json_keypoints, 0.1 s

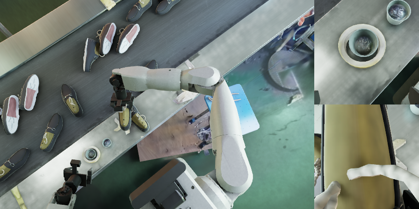R 560 -89 146, -44 25 -86, 62 78 -9, 76. L 433 266 139, 41 -42 -81, -71 -71 0, 89. Camera 158 -1 1404, 24 -19 -95, -62 -79 0
{"right": {"points": [612.5, -118.7, 249.5, 529.8, -126.2, 150.5, 589.4, -51.6, 141.4]}, "left": {"points": [383.2, 315.9, 236.3, 394.1, 227.1, 139.4, 471.5, 304.3, 139.0]}}

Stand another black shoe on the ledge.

{"right": {"points": [612.2, -116.7, 248.5, 541.7, -108.8, 147.9, 575.7, -65.7, 142.5]}, "left": {"points": [383.4, 316.1, 236.2, 394.0, 227.1, 139.3, 471.8, 304.6, 138.9]}}
